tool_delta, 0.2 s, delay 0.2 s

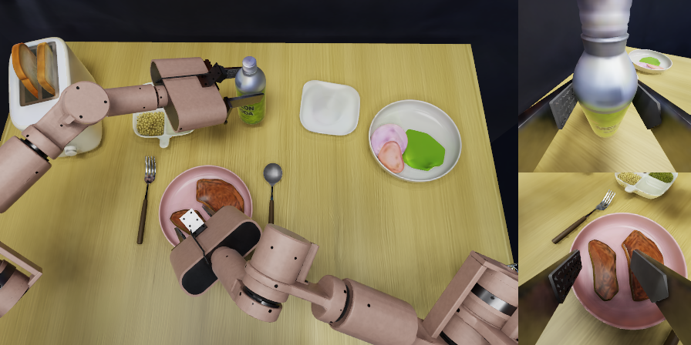R -157 726 168, -43 76 49, 75 -1 67, 61. L -45 654 439, 82 42 39, 42 0 -91, 62. Camera 802, -3 94 35, 100 4 0

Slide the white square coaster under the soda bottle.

R503559482490512543490 L500500500500500500489
